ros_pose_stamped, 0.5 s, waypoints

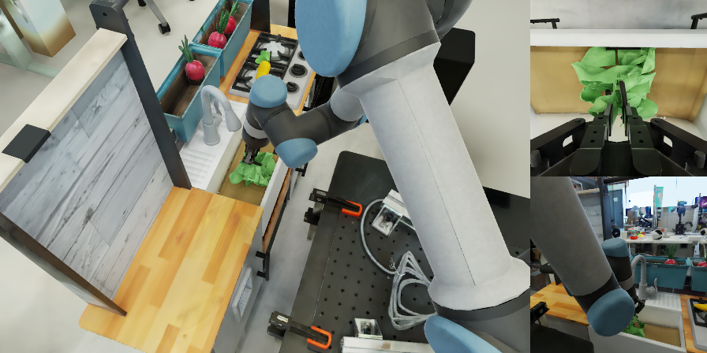R 582 -264 377, 20 -7 -98, -6 100 -8, 13. Camera 314 304 1227, 20 -51 -83, -93 -37 0
pose: {position: {x: 0.5824, y: -0.2640, z: 0.3769}, orientation: {x: -0.034, y: 0.994, z: -0.037, w: 0.101}}
gripper: {position: 0.0126}

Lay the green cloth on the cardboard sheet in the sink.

pose: {position: {x: 0.5823, y: -0.2639, z: 0.3770}, orientation: {x: -0.034, y: 0.994, z: -0.036, w: 0.100}}
gripper: {position: 0.0546}
